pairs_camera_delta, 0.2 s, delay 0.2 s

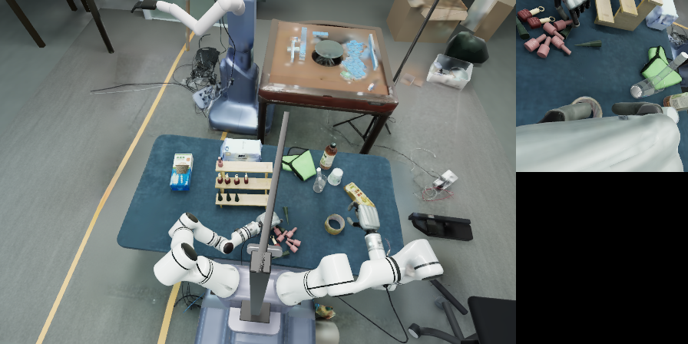R 402 186 1196, -53 5 85, 17 -97 16, 26, tips -3 100 121, -12 126 142, -19 82 91, -37 86 78, -52 84 64. L 78 277 1379, 20 42 89, 68 -71 18, 13, tips -29 96 109, -25 112 151, -7 83 92, 3 93 75, 22 92 73. Camera 1327, 2 -54 -84

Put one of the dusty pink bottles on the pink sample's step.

R: rotation rx=+0.0 ry=-0.1 rz=+0.0 grip=+6 thumb thumb_x=+0 thumb_y=+0 thumb_z=+0 index index_x=+0 index_y=+0 index_z=+0 | L: position x=-31 y=-74 z=-47 rotation rx=+9.1 ry=-4.9 rz=+3.4 grip=-13 thumb thumb_x=+0 thumb_y=+0 thumb_z=+0 index index_x=+0 index_y=+0 index_z=+0
